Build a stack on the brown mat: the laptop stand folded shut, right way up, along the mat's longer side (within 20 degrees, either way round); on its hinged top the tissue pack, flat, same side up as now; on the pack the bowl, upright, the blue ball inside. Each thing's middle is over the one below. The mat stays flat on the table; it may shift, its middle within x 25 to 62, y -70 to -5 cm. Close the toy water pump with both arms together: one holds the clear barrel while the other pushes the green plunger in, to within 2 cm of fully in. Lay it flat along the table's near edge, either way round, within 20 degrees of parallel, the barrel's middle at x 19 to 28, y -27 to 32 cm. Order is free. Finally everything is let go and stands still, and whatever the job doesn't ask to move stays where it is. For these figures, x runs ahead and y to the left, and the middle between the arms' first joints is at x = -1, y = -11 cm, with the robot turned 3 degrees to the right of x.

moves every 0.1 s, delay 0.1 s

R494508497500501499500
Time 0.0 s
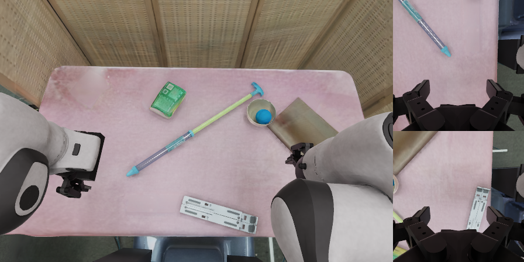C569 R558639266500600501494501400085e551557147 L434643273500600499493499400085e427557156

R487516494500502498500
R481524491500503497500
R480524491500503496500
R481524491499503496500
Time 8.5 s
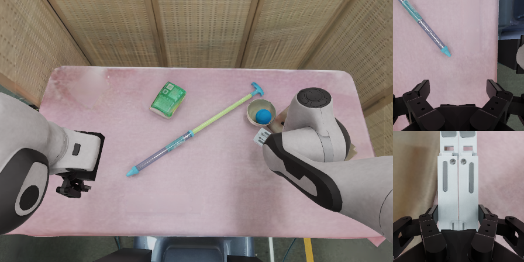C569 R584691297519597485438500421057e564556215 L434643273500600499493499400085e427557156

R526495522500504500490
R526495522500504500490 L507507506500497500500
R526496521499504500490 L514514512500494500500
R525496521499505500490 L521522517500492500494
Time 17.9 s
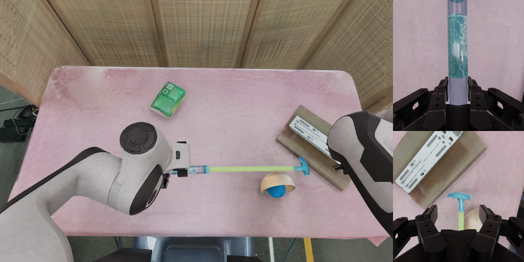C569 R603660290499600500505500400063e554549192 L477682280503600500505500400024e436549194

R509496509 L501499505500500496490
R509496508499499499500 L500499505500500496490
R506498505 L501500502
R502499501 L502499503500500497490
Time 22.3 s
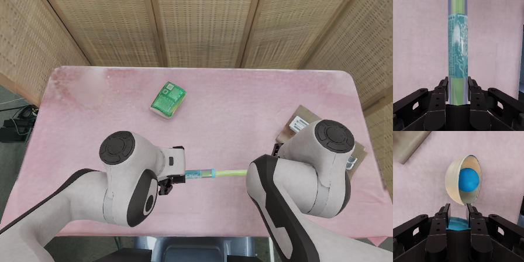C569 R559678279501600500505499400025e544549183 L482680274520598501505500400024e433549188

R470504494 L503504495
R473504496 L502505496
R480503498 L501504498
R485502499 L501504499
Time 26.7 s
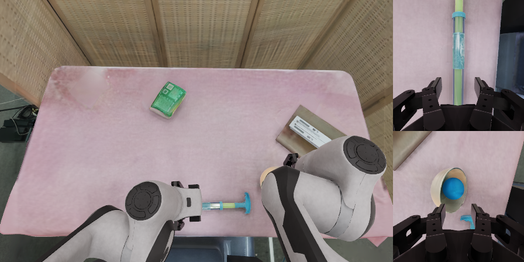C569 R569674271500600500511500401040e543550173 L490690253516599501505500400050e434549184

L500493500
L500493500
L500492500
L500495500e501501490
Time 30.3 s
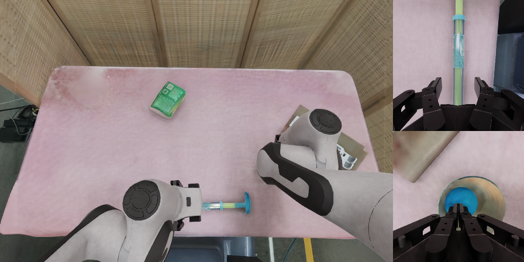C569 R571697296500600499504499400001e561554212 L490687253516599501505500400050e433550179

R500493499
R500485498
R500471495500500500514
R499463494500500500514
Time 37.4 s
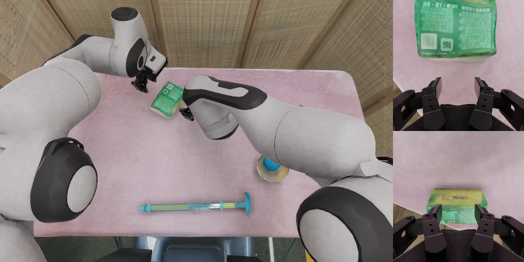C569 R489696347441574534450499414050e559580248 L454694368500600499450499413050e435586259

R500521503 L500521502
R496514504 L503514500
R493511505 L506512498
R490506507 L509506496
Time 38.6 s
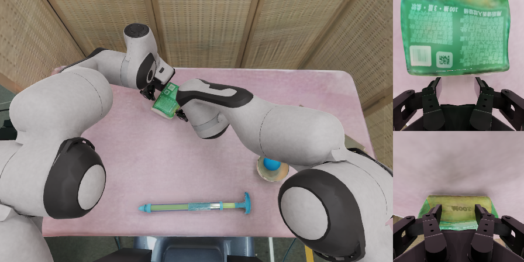C569 R484703351441573534449500414050e557588253 L459701365500600500450500414050e437587260

R498475500 L502475497
R499479500 L503480497
R499483501 L503483498
R499492500 L503492498
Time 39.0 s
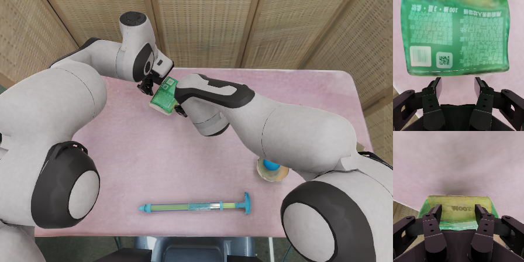C569 R484693351441573534450500414050e555582249 L459691365499600500450500414050e437583257

R499498500 L502498499
L503502499
R499500502 L503501500
R498499502 L502500500
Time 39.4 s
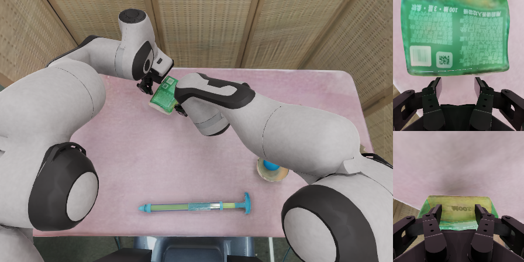C569 R484693351441573534450500414050e555581248 L459690365499600499450499414050e437583257

R498500502 L502501500
L502501499
L502501499
L502500499
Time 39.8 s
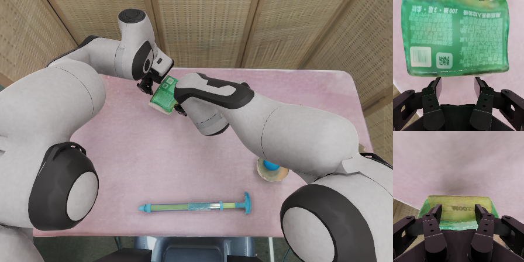C569 R484693351441573534450500414050e555581248 L460690365500600499450499414050e437583257

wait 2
R510499498500499499500 L513500495500499499500
R520499496499497498500 L525500491499497497500
R531498493498496497500 L535500486498496496500
R532496492498496497500 L535499486497496496500
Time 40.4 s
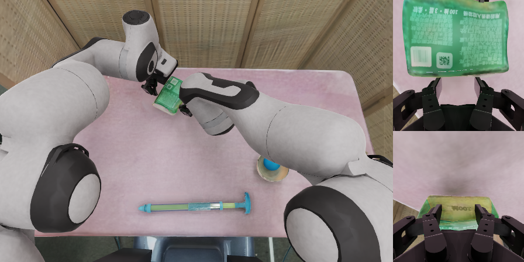C569 R490693350442575532452500412050e556579247 L466690363502600499452500412050e438582256

R531496492498496497500 L534499486497496496500
R531497492498495497500 L535499485497495496500
R532498492498495497500 L536499486497495496500
R532498491499496497500 L536499486498496496500
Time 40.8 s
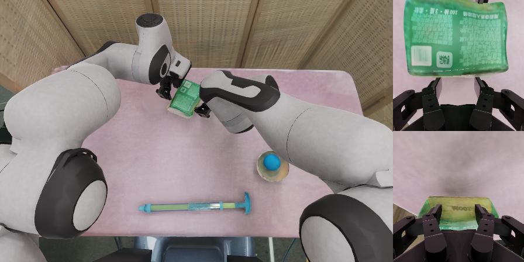C569 R506692347444579525458500409050e560574242 L481690358508600496459500409050e442582255

R531498491499496497500 L535499486498496495500
R531498491498495497500 L535500486498496495500
R531498492498495497500 L535499487498495495500
R531498492499496496500 L536499488498495496500
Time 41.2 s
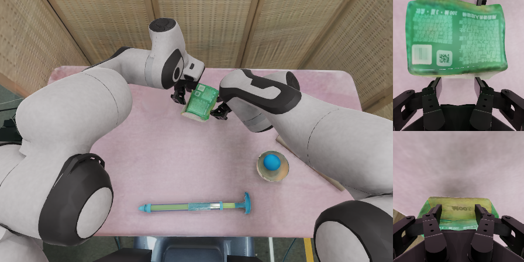C569 R520692344447582520464500407050e563571239 L494690353515599494464500407050e445582254

R531498491499496496500 L536499487498496496500
R531498491499496497500 L536500487498496495500
R531498492499495498500 L536500488499495495500
R531499492499495497500 L536500488499495495500
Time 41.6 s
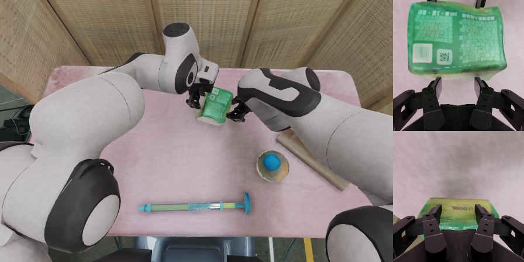C569 R533691341450585516469500405050e565569236 L507690349521598493469499405050e447582254

R530498491498496496500 L536500488499495496500
R530498491498496497500 L536500489499496495500
R530498491499496497500 L536500489499496495500
R531499492499495497500 L537500489499495495500
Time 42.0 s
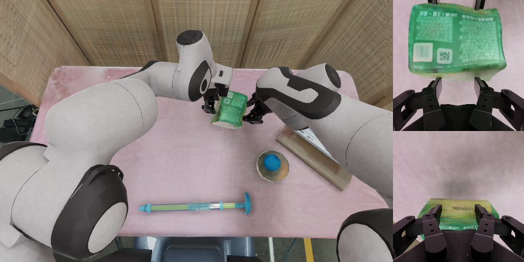C569 R550691338454588511476500403050e569568234 L522690343528596493476499403050e451582253

R530498491499495497500 L536499489499495495500
R530498491499495498500 L536499489500495495500
R530499491499496497500 L536499490500495495500
R529500491499496497500 L536500490500495495500
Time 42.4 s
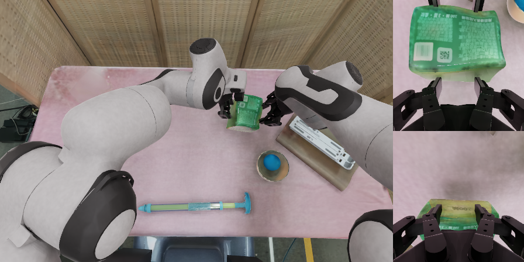C569 R562690335458590508482500402050e571568233 L535690339534594493482499402050e454583252

R529499491499496497500 L535499490500496495500
R529498491499495498500 L536499490500496495500
R530499491499495497500 L537499490500495495500
R529499491499496497500 L536499491500495495500
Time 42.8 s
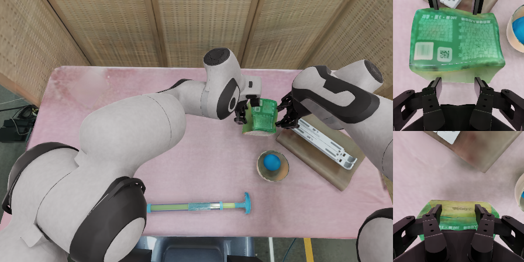C569 R576690332463593504488500401050e574568232 L549690334540592495488500401050e458585252

R529500491499496497500 L536499491500495495500
R529500491499495497500 L536498491500495495500
R530500492500495497500 L537498492500495495500
R529501491500496498500 L536499492500496495500
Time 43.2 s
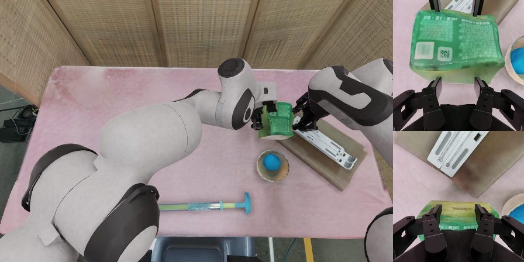C569 R591689329469595502495500400050e576568231 L563690329546589497495499400050e463587251

R528501491499496498500 L535499492501496495500
R529500491499495497500 L536498492501495495500
R528500491499495497500 L536498492501495495500
R529500490500496498500 L536498492501495495500
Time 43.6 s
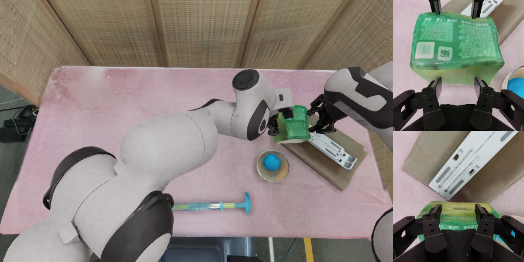C569 R605689326474597500501500400050e579569231 L577691325552586500501499400050e469590250

R528501491500495498500 L536498492501495495500
R528501491500495497500 L536498493501495495500
R528501491499496497500 L535498493501495495500
R528501491500496498500 L535498493501495495500
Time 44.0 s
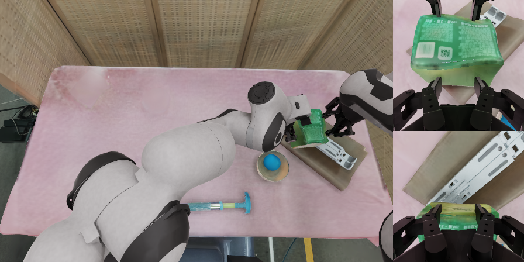C569 R620688323480598499508500400050e583570231 L592691319557582504508499400050e476596248

R529501490500495498500 L536498493502495495500
R528501490500495498500 L536498493502496495500
R523507492499496498500 L531505495502496495500
R518515492499497499500 L525511497501496496500
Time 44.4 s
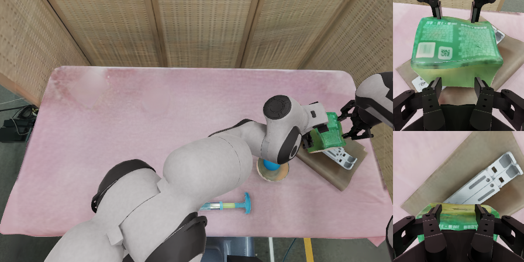C569 R632688320485599498514500401050e585572231 L605691315562578507513499401050e482601246

R507519495 L514514501501498498500
R499517497 L506511504
R494513498 L501508506
R494514498 L501508505
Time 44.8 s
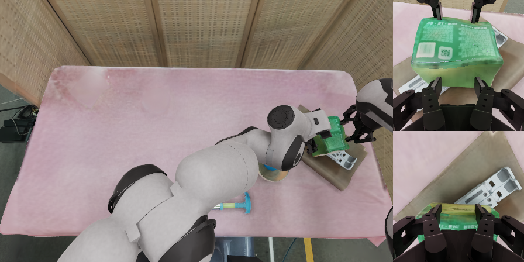C569 R636695319486599498516500401050e588575233 L609698314563577509515499401050e486608245

R496510497 L502504504
R495505497 L502500503
R500501498 L494499502
R506501498 L488499501
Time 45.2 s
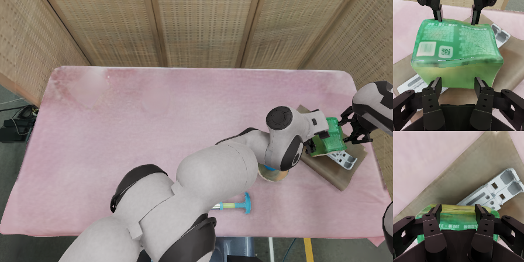C569 R637697320486599498516500401050e589576234 L609699314563577509515499401050e485609246

R513501499 L483498500
R517500500 L481497500
R512489499 L486487501
R507479499 L489478501
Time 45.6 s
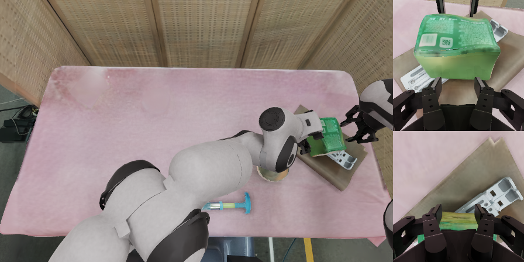C569 R642696320486599497515500401050e590578234 L604698313563577509515499401050e482603247

R505467498 L492465501
R506462497 L492461500
R505468497 L492467502
R503476497 L493476502
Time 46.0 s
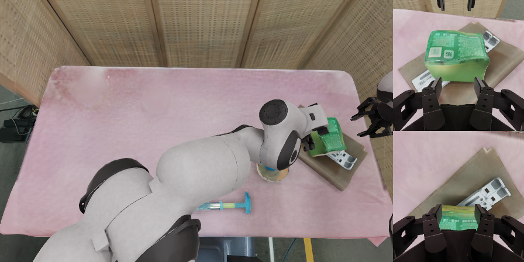C569 R644681321485599498516500401050e589575232 L601682313564576509515499401050e478594245

R501492496 L495491503
R501499496 L497498503
R501502496 L498501503
R501502497 L498500504
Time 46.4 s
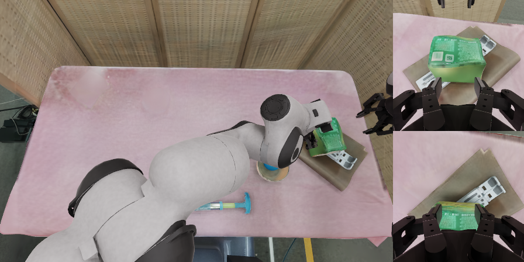C569 R644678321485599497516500401050e589574231 L601680312564577509515499401050e477590244

R501502497 L498500504
R501502497 L499500503
R500501498
hold
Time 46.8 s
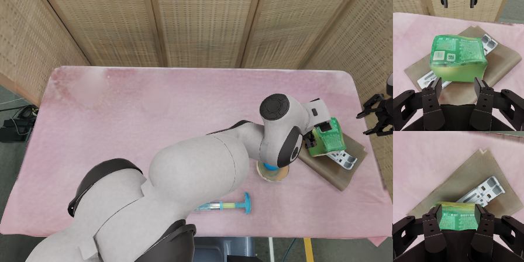C569 R645679320485599497516500401050e588573230 L600680313563577509515499401050e476590243

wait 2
R490501493501497500500 L488498497500500502500
R481502486502495499500 L476496494500501505500
R472502480503494499500 L465494491500501507500
R471502480504493499500 L465493490499502508500
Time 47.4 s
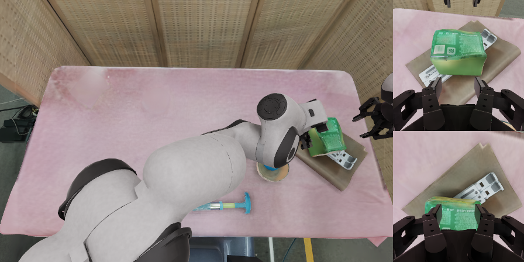C569 R640679317486599498521501402050e586570227 L594680312560579509515501401050e475586242

R471502480504493500494 L466496489499502508505
R472503480504493500494 L466496489499502507505
R472503480503493500494 L465495490500501507506
R472502480504493499500 L464495490499502507500
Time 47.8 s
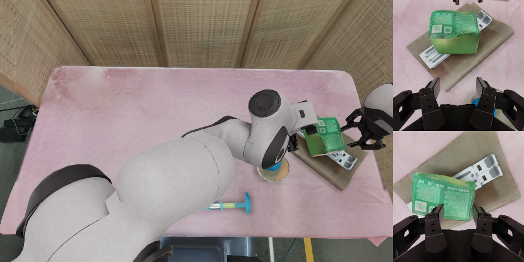C569 R626680307486599502533506406044e578561218 L579677308551586507512501401055e468575237

R472502480504493499500 L465495490499502508500
R471502480504493499500 L466494490499502507500
R471503480503493500500 L466495490500501507500
R472503481503493500500 L466495489500501507500
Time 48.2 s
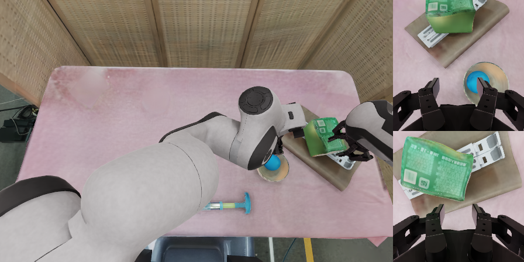C569 R615681299487599505543510410042e571555210 L565675304542590505509501400057e462568231

R472502481503493500494 L465495489499502508505
R472501481504493499494 L465494489499502508505
R471502481504493499494 L466494490499502507506
R471503480504493499500 L465495490500501507500
